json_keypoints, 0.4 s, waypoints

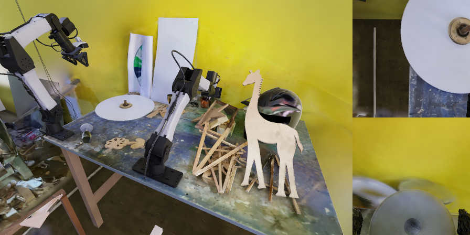R 685 -331 94, 88 6 -47, 7 -100 0, 79. L 274 352 303, 45 0 -89, 0 -100 0, 94. Camera -400 -589 535, 78 38 -50, 44 -90 0
{"right": {"points": [579.7, -338.0, 150.3, 681.9, -281.6, 93.7, 688.6, -380.0, 93.7]}, "left": {"points": [220.1, 352.1, 410.6, 273.9, 294.9, 303.4, 274.0, 408.9, 303.3]}}

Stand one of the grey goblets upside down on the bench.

{"right": {"points": [579.1, -338.5, 153.3, 682.5, -299.0, 96.1, 686.4, -366.1, 96.3]}}
